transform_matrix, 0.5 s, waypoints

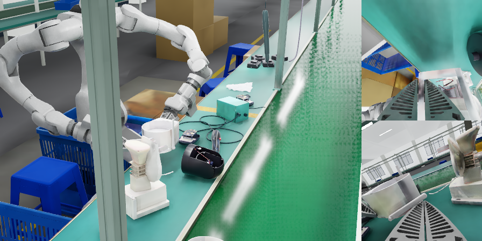R 309 -274 125, 97 10 -21, 2 -93 -36, 0. L 354 -113 133, -32 -70 -64, 91 -42 1, 15. Camera 1085 -1673 888, -35 86 -38, 93 38 0
right matrix: 0.229 0.019 0.973 0.309 -0.350 -0.931 0.100 -0.274 0.908 -0.364 -0.207 0.125; gripper: 0.000
left matrix: 0.272 0.909 -0.316 0.354 0.582 -0.417 -0.698 -0.113 -0.766 0.006 -0.643 0.133; gripper: 0.015

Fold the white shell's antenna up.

right matrix: 0.216 -0.026 0.976 0.313 -0.358 -0.932 0.055 -0.225 0.908 -0.361 -0.211 0.204
left matrix: 0.266 0.911 -0.314 0.353 0.581 -0.412 -0.702 -0.113 -0.769 0.004 -0.639 0.134; gripper: 0.000
